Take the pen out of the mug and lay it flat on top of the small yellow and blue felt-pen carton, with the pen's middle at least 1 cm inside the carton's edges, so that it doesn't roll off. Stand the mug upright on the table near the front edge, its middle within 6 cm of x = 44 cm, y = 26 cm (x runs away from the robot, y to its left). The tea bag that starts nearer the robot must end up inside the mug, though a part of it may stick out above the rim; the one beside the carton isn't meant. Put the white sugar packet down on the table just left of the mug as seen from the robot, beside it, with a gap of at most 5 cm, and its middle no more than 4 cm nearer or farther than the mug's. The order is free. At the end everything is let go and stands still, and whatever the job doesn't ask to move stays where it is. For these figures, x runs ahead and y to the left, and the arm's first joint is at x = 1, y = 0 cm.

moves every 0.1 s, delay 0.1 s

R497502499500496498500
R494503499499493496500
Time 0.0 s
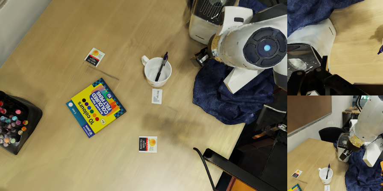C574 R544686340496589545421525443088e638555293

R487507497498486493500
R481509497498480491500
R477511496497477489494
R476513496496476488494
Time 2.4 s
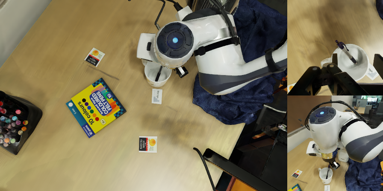C574 R518704336508595531558521421060e612576308

R491513511496476487500
R492512511496479489500
R493510511497482490500
R495508512498484491500
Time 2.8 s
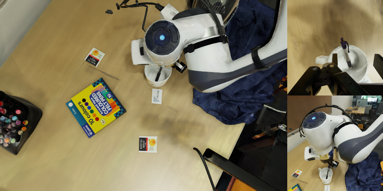C574 R517708338512595530576511436060e609581311

R496506512499486492500
R496506511499486493500
R497506511498487493500
R498504509499490494500
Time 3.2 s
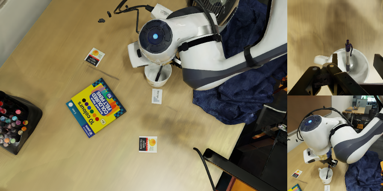C574 R516711341514594530585504447060e607584312

R498502507499494496500
R498500505500496497500
R499499504500498498500
R499499504
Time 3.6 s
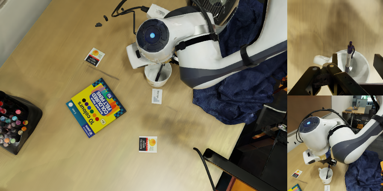C574 R516712342515594530588501452060e607586313

R500499504
R500499503
R500500502
hold
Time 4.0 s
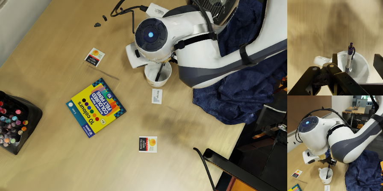C574 R516711343516594530588500452060e606586314

hold
hold
hold
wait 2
R501509504500499500480
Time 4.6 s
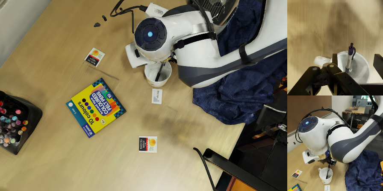C574 R516711343516594530588500453060e606587314

R502516506500498500480
R502517507500498500483
R501520507500498501492
R499518507
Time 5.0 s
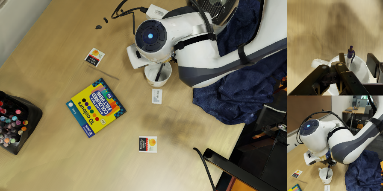C574 R517714344517594531589499454040e606588315

R497517506
R496515506
R496513505
R496512505500499503500
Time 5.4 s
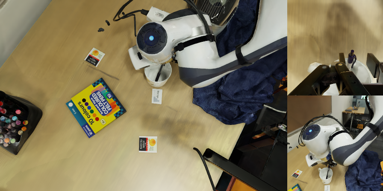C574 R518719345518593531589498454040e605590316

R496512505500499503500
R496512505500500503500
R496509504500500503500
R495507503500500503500
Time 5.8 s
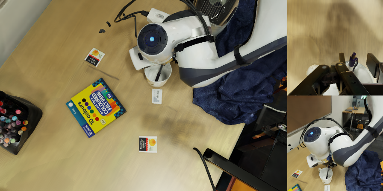C574 R518721346518593531589498455040e604592317

R495504503500500503500
R495503502500500503500
R495502502500500503500
R495502502500500503500
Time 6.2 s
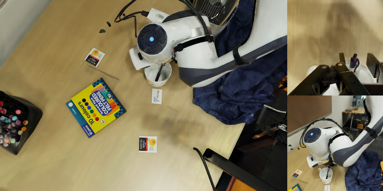C574 R518722346518594531589498455040e604592317

R497502501
R498502500
hold
hold
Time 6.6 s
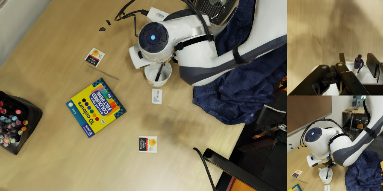C574 R517723347515594530589500455040e604593317

R501500498
R501499498
hold
hold
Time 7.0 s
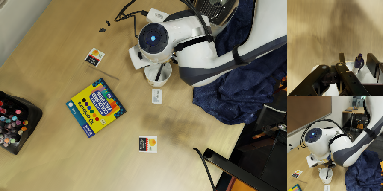C574 R517723347515594531589500455040e604593317

hold
R502499500
R502499500
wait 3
R501499499500500500460
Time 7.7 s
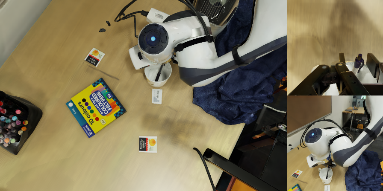C574 R517723347515594531589500455040e604593317

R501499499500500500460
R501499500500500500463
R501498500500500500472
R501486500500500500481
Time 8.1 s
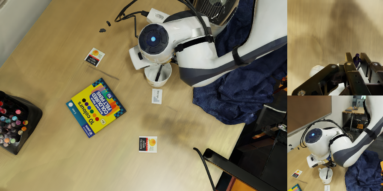C574 R517723347515594531589500455017e604593317

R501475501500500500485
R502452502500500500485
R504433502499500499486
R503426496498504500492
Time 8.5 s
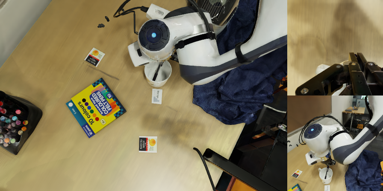C574 R515716348514594532589503454005e606589316

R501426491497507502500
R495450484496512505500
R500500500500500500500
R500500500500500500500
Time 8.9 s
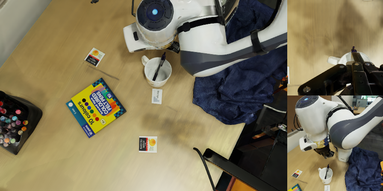C574 R512696346510595530585507448001e611580312

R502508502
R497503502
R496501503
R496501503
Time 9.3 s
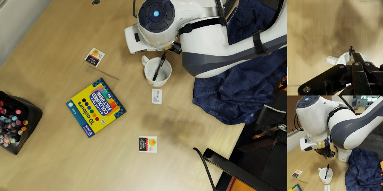C574 R514697345511595530585507448001e611579312

R496510503500499499540
R496519502499499498540
R497534502499498497539
R496546502499497495530
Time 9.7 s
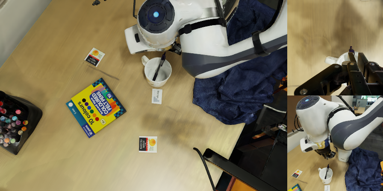C574 R514699345512595530585505448021e610581313

R494544502499497496522
R492543505500498497514
R491537507500498498505
R491532508
